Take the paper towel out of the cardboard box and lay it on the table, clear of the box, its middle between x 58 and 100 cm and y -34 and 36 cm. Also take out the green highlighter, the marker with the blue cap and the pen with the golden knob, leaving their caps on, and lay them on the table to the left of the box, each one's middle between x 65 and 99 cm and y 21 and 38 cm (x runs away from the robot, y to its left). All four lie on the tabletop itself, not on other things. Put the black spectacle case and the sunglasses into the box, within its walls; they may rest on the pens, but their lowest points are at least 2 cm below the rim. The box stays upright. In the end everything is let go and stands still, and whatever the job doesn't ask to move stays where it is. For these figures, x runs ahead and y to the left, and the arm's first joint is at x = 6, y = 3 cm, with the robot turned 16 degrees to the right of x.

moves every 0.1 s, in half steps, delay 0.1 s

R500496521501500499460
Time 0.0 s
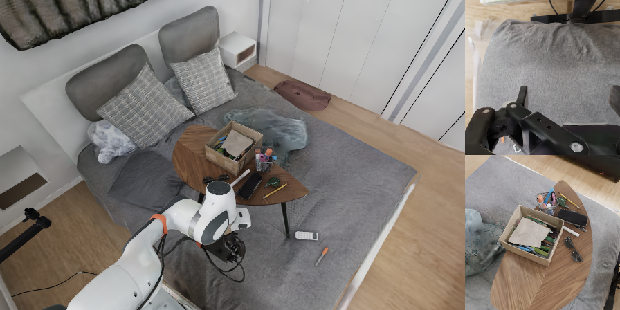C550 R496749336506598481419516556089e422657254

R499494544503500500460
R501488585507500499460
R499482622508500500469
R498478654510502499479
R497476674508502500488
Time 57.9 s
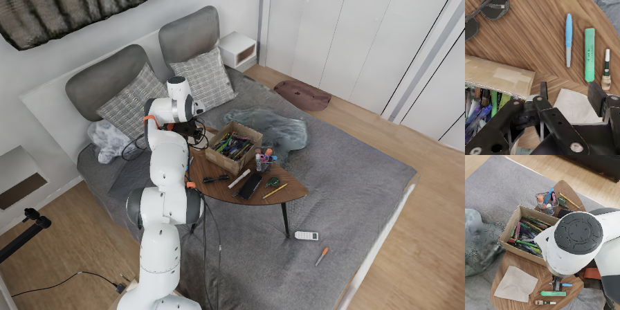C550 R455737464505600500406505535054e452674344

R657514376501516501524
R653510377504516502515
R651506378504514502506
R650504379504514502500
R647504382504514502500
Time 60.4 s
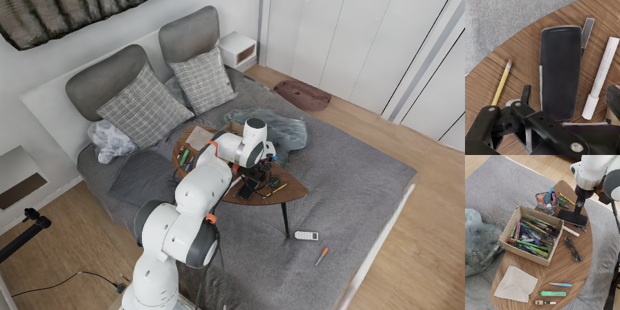C550 R521751421500600500416500554082e465657317

R501502504
R501502504
R501522501
R501542501
R500566500
R500582500
R499578501
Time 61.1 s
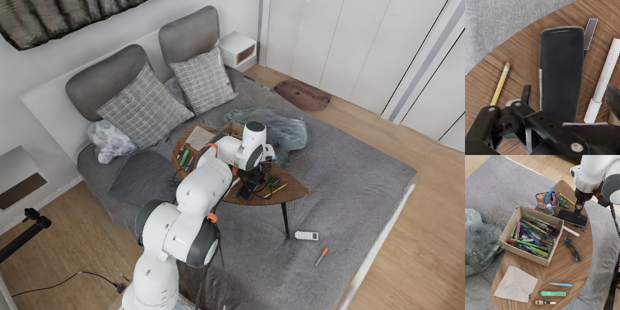C550 R520756421500600500416500554082e466657317

R500566503
R501554501
R503544503
R503538503
R503534503
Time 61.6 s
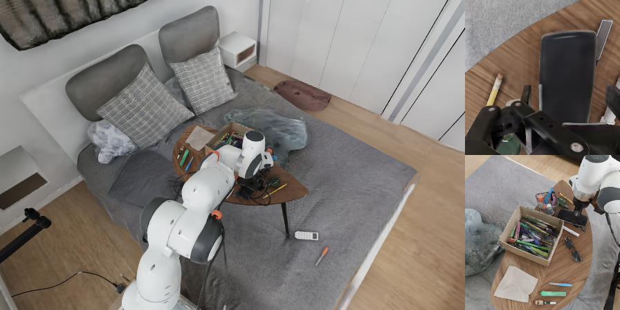C550 R520767421499600500416499554082e468659320

R503524503
R503514503
R503508503
R503504503
R503504503499500499460
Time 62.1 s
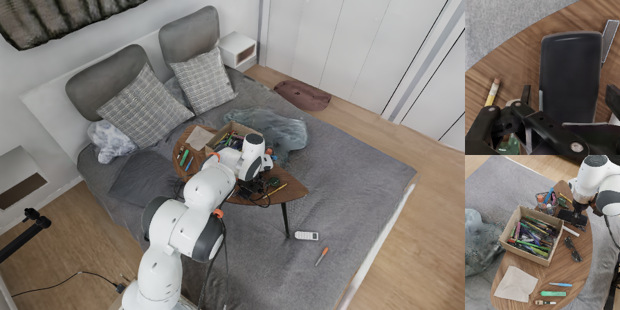C550 R520770421499600500416499554082e468660321

R503504503499500499460
R503504503499500499460
R503504503499500499460
R503504503499502499460
R503504503499502499460
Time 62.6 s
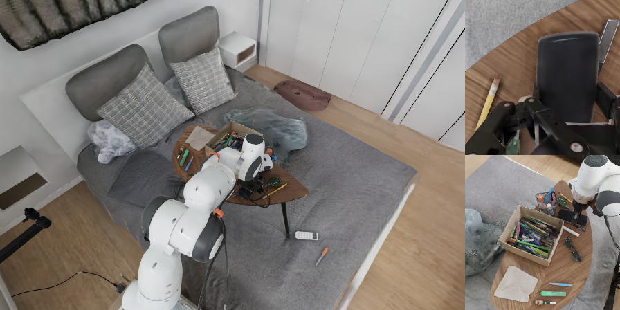C550 R520770421499600500416499554063e468660321

R503504503499502499460
R503504503
R503504503
R503502503
R503502503
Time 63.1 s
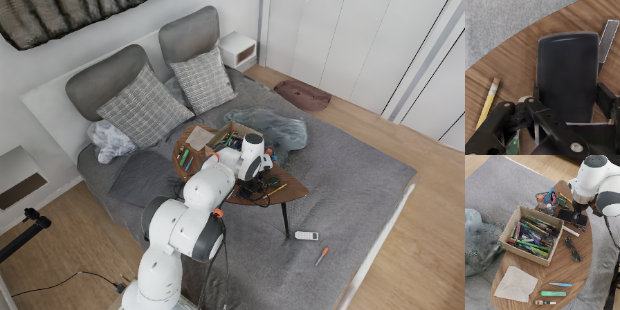C550 R520770421500600500416500554063e468660321

R501502501
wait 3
R499480496
R497456494
R493414490
R489374485
R483332483500502500490
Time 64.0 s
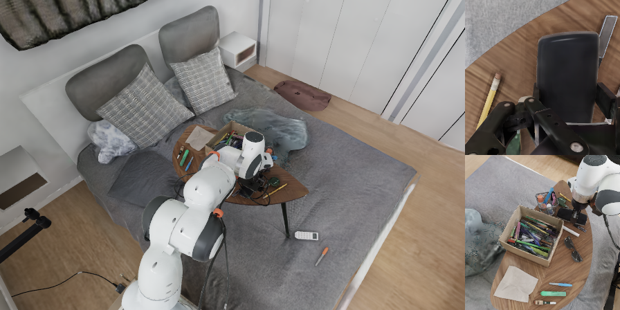C550 R521767422500600500416500555063e468660321

R473304484
R459314523506506497490
R451336562507508496490
R446392610509510495490
R448440643509512495490
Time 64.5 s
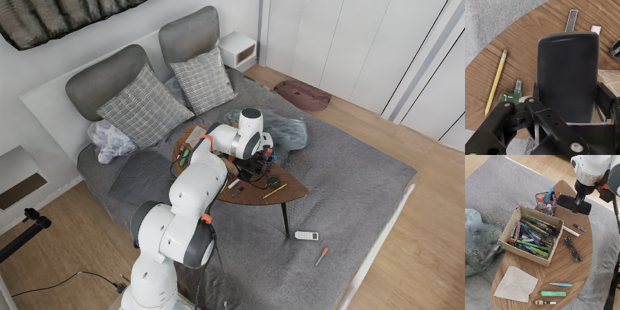C550 R517738427503600503418501558062e464657318

R457476665506514495490
R465492676506514495490
R472502670506514495490
R476504659507512496490
R482514618504508499490
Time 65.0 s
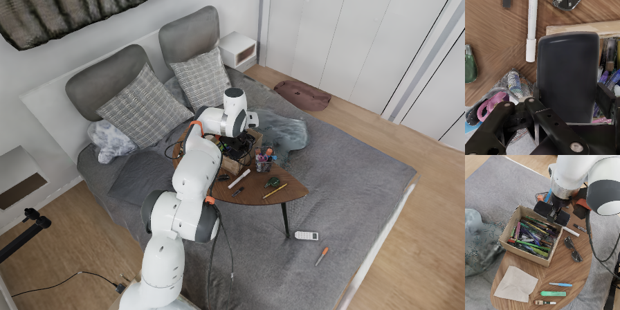C550 R508736456509599509424501564062e465668334

R487520584503506500490
R497506545
R502488520
R503472503
R500464494
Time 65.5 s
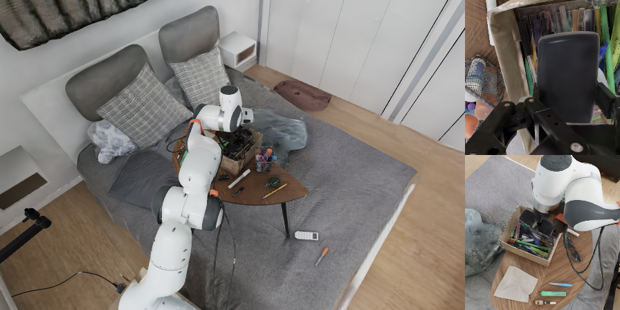C550 R506744470510599510426501567062e466681347

R499470493
R496484493
R496496493
R495504494
R495504494
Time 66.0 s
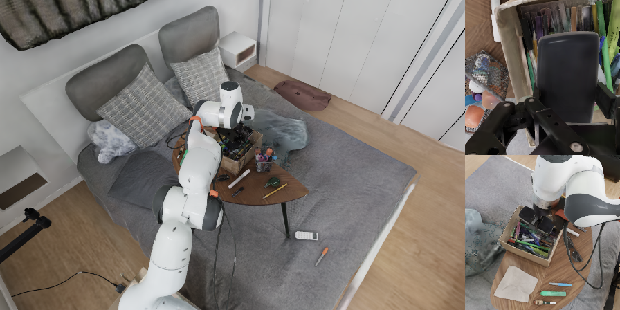C550 R507739470510599510426501568062e466681347

R496504496
R496504496
R496504496
R497502494
R499500496
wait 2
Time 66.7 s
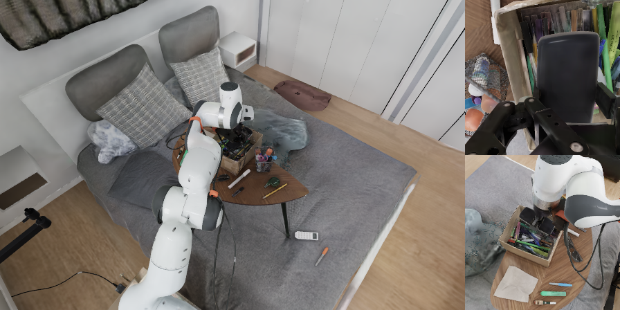C550 R506740469510599509426501567062e466681347

hold
hold
hold
R501502504
R500502506
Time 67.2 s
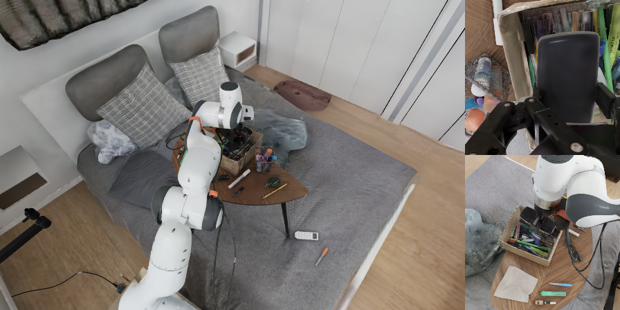C550 R506739469510599509426501567062e466680346

R500500506
hold
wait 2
R501524501
R501548501
R500574500
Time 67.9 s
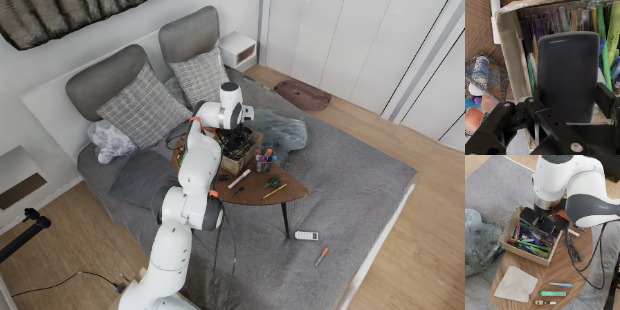C550 R506741469509599510426500567062e466680346

R499588499
R499580496
R499568496
R500550497
R501538499
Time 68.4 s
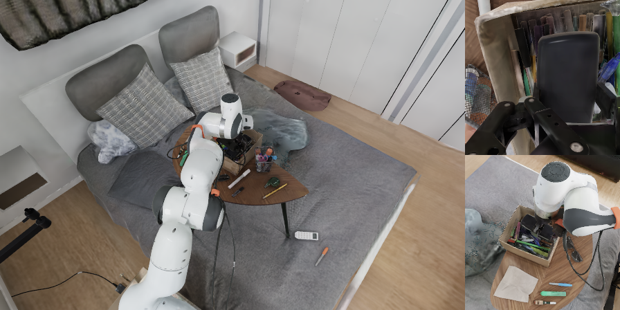C550 R506754469509599510425500566062e467680346

R500524500
R501514501
R501510501500502500514
R501510501500502500514
R501510501500502500514
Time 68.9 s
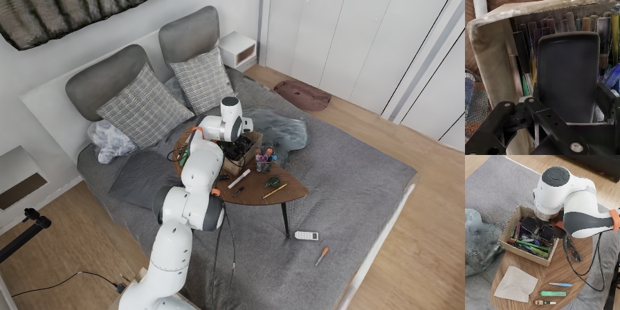C550 R506757469509599510425500566065e467680346

R501508501500502500508
R501506501
R501504501
hold
hold
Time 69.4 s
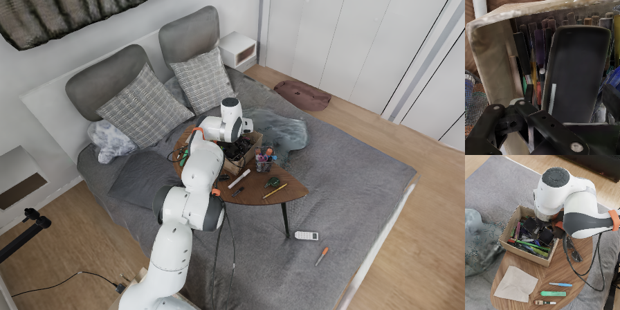C550 R506758469509599510425500566077e467680346

hold
R497478500
R496454496
R488410487499514501500
R480374472496526504500
R453364435491544508500
R430370404488558511500
R407412372488564511470
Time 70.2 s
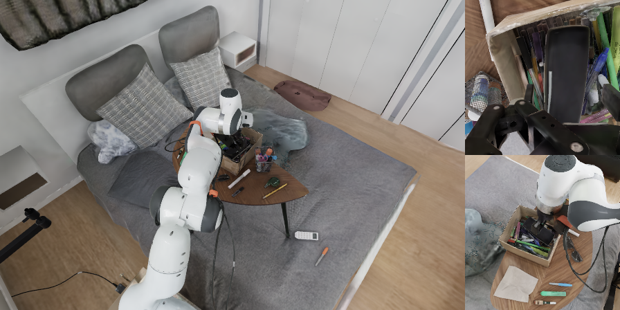C550 R503743466507599509435498576077e465676342

R395452347487564512470
R393500330487562512473
R397530319488560511482
R426574354493546507492
R454606391496530504500
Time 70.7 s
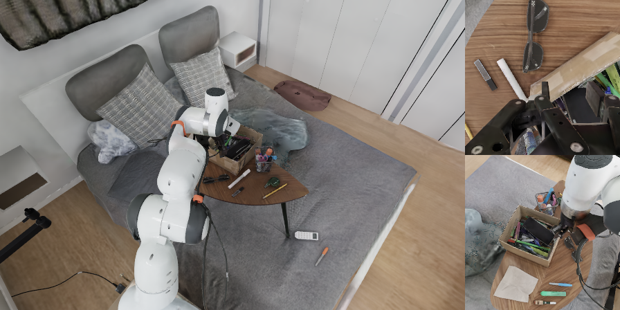C550 R485737445501600501468499595046e458661328

R477608429499518501500
R493598456499510501500
R499556474
R498520486
R497498494
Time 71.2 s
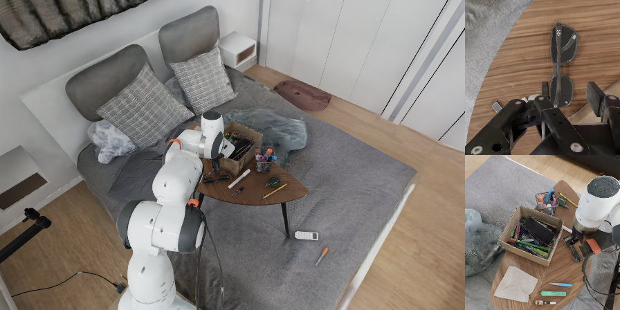C550 R481755434499600499478501597046e455657321

R497490497
R497490497
R499490496
R497492494
R497496494
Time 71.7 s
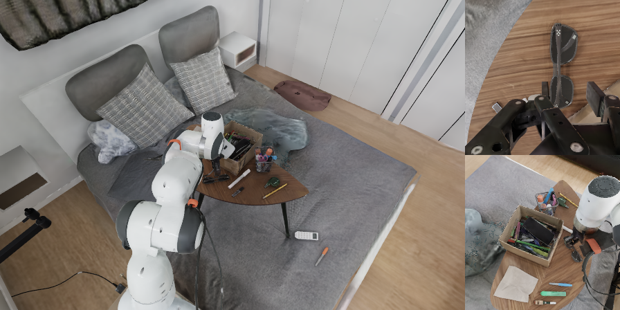C550 R481755434499600500479500598046e455657321

R499500496
hold
hold
hold
hold
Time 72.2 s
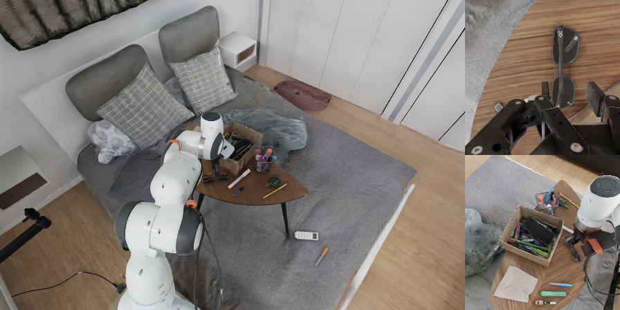C550 R481755433500600500479500598046e455656320

hold
R499520501
R497540500500502500500
R497564500500504500500
R496582501500506500500
R497580503
R498570507
R500552508
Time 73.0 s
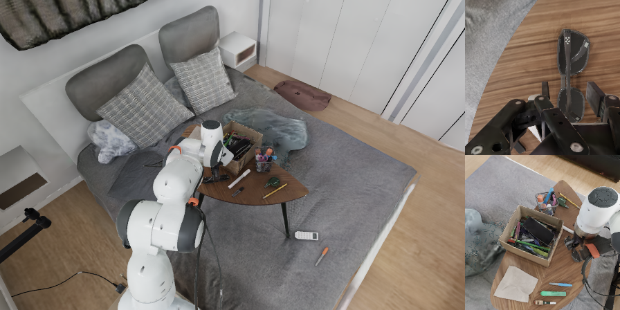C550 R480765432499600500481500598046e455657322

R502538509
R502524509
R502514509
R502508509
R502506509
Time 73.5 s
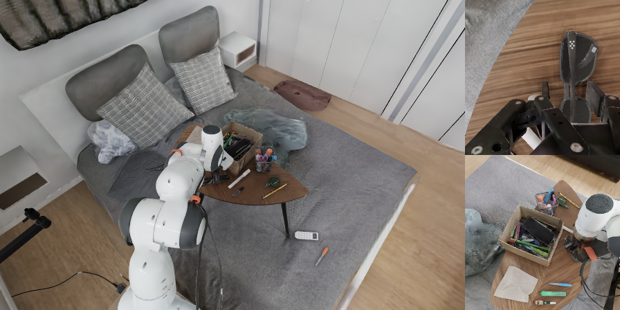C550 R480771432499600500482500598046e456658324

R501506507501500499460
R501506507500500497460
R501504504499500499460
R503502503499500499467
R504500502499500499476
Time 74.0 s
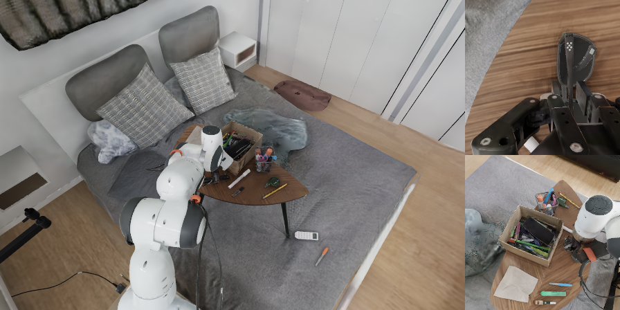C550 R479772433499600500482500598019e456659324

R506500500499500499486
R504500502499500499494
R504500502499500499495
R501500501500500500495
hold
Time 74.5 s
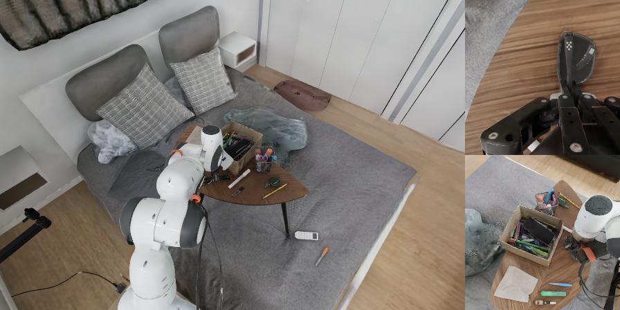C550 R480772433500600500482500598006e456659324

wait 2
R500480497
R497460494
R496424490500498500495
R491394484
R487358479499492499495
R481336476499488499495
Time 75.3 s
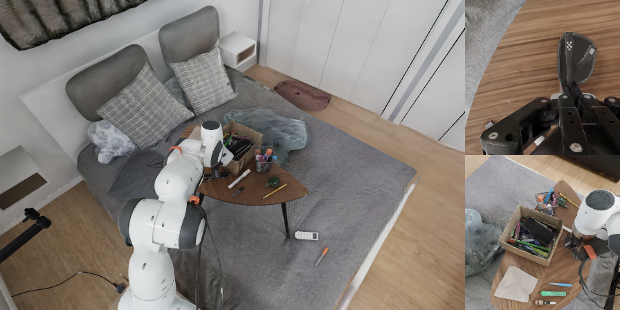C550 R480764434500600500482500598006e455658323

R487332498502476496495
R496338522505464493495
R519384569508448488495
R538428606508438485495
R552472633507432483495
